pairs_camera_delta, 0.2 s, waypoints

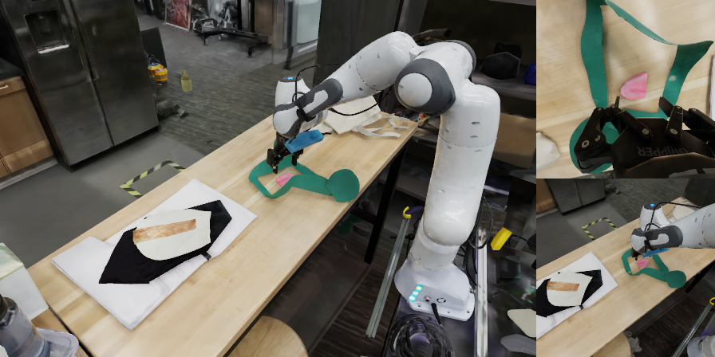R 61 -35 1279, -2 79 61, -81 35 -47, 84. Camera 838, 1 -78 -63

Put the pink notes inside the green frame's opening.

position x=+8 y=-60 z=-47 rotation rx=+1.4 ry=+0.6 rz=-0.4 grip=-1
